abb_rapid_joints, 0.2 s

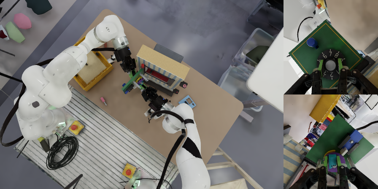R joints -36 30 61 -125 99 126 80, 517 11 174, 12 99 1, -65 7 76, 18. L joints -32 34 33 -88 -75 69 -105, 539 90 191, -50 -81 -31, 61 -7 -79, 33. Camera 361 -111 1267, 11 8 -99, 59 -81 0
T_ROB_R: MoveAbsJ [-36.0,30.4,61.3,-125.0,99.1,126.2,79.7], vmax, fine, tool0;
T_ROB_R: g_MoveTo 18.4;
T_ROB_L: MoveAbsJ [-31.9,34.4,33.2,-87.5,-74.7,68.7,-105.4], vmax, fine, tool0;
T_ROB_L: g_MoveTo 32.5;

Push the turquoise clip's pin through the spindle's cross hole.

T_ROB_R: MoveAbsJ [-36.1,30.2,61.2,-124.7,98.7,126.2,80.4], vmax, fine, tool0;
T_ROB_R: g_MoveTo 0.0;
T_ROB_L: g_MoveTo 0.3;
